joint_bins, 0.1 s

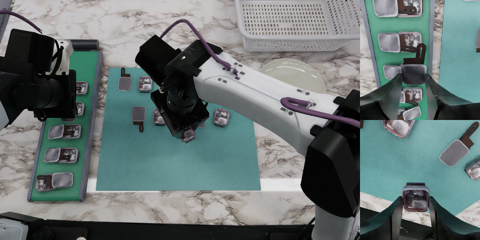R joints 48 116 96 -61 2 17, 255 -6 86, 12 9 -99, 52 -85 -2, 38. L joints -11 76 53 -39 -4 -10, 287 264 108, 47 1 -88, 1 -100 0, 34. Camera 7 3 704, 40 0 -92, 2 -100 1

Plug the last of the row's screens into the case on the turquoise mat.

134 132 134 125 132 145 79 128 128 128 128 128 128 67
